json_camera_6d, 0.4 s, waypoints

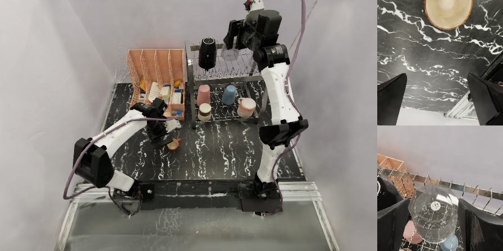R 189 -374 674, -33 -73 60, 94 -30 16, 68. L -160 73 811, 17 46 87, 35 80 -49, 88. Camera 849, -3 -51 -86
{"right": {"position": [0.189, -0.374, 0.674], "rotation": [-0.064, -0.620, -0.782, 0.943, -0.295, 0.156], "gripper": 0.068}, "left": {"position": [-0.160, 0.073, 0.811], "rotation": [0.921, -0.389, 0.028, 0.352, 0.796, -0.493], "gripper": 0.088}}

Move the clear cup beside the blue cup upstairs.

{"right": {"position": [0.184, -0.380, 0.695], "rotation": [-0.069, -0.604, -0.794, 0.933, -0.321, 0.163], "gripper": 0.027}, "left": {"position": [-0.161, 0.073, 0.811], "rotation": [0.920, -0.390, 0.032, 0.353, 0.794, -0.495], "gripper": 0.088}}
